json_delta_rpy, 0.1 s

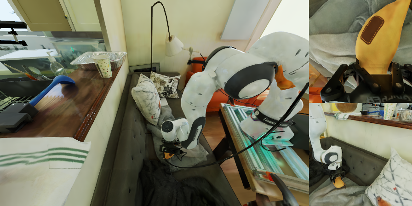R 432 33 219, -16 -26 -95, 99 1 -17, 65. Camera 484 483 992, 18 -76 -62, -97 -25 3

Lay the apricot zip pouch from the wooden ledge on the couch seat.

{"arm": {"grip": 0.29}}
